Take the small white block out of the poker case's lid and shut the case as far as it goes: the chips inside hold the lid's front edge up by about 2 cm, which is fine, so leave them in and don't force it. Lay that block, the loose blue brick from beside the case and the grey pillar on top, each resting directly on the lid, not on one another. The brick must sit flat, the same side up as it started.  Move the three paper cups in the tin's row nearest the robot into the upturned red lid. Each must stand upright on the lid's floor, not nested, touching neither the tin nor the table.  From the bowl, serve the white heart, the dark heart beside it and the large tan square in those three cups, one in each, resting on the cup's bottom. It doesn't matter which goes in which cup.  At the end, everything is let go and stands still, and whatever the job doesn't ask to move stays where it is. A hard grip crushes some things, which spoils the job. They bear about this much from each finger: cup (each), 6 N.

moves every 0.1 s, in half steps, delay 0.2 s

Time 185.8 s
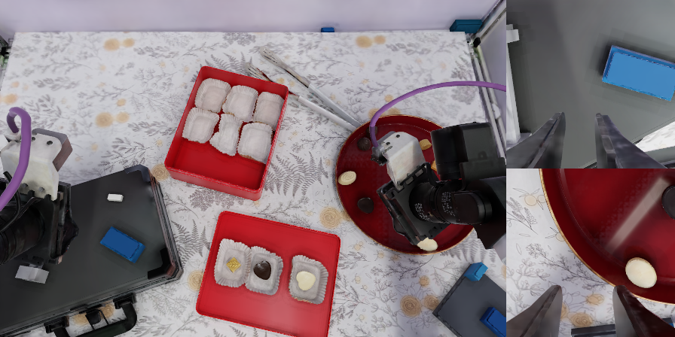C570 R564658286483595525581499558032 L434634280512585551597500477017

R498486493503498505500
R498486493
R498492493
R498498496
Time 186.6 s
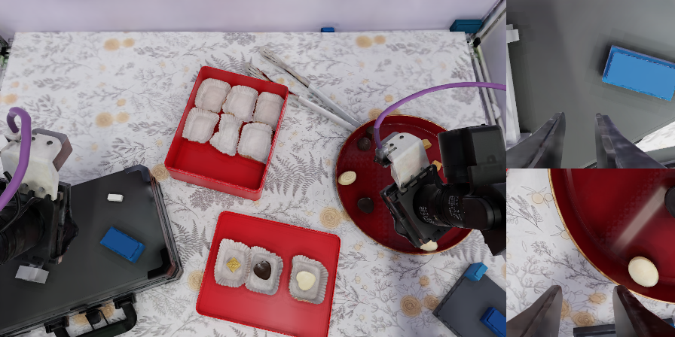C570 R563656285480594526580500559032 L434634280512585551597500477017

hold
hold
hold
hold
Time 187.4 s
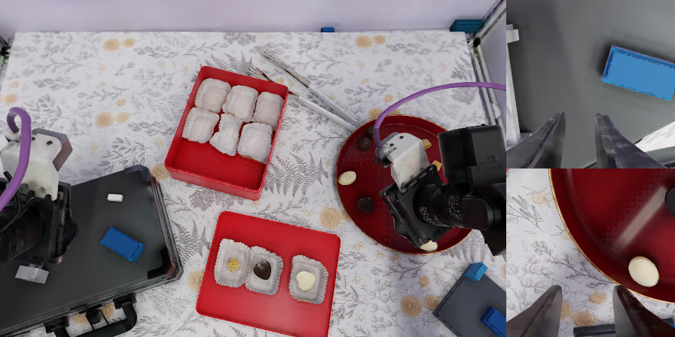C570 R563656285480594526580500559032 L434634280512585551597500477017

hold
hold
hold
hold
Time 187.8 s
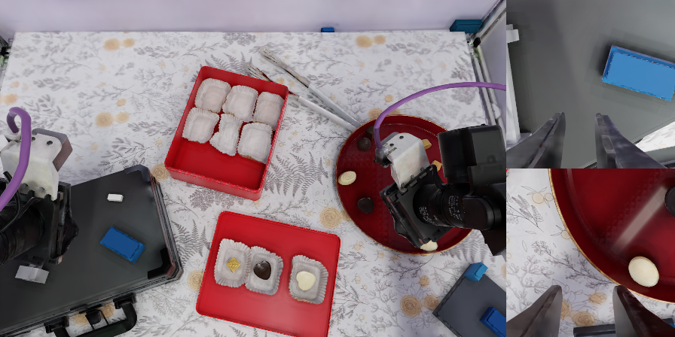C570 R563656285480594526580500559032 L434634280512585551597500477017

done
